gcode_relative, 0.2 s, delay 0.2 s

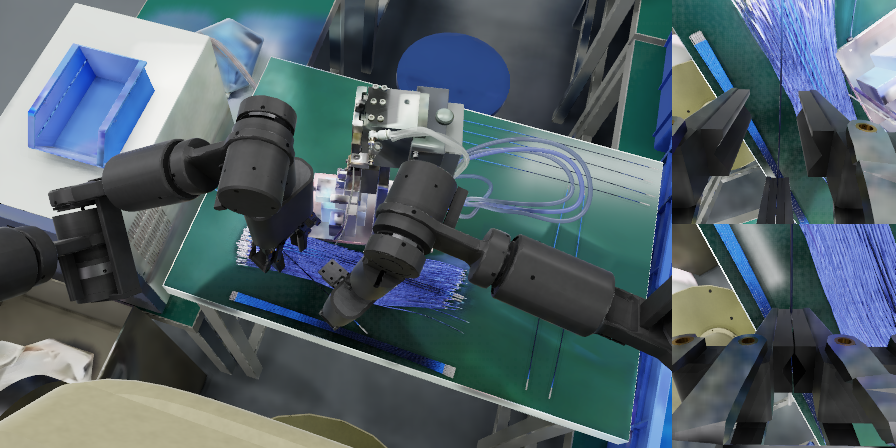R 322 35 74, 10 18 -98, 89 -46 1, 1. L 368 136 107, 0 1 -100, 90 -43 -1, 32. Camera 69 -40 938, 40 13 -91, 32 -95 0

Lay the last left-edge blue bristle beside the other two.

T1 G91 G1 X1.9 Y-3.1 Z0.2 A-0.2 B0.0 C0.1 S0.0
T2 G91 G1 X0.0 Y0.0 Z0.0 A0.0 B0.0 C0.0 S33.6
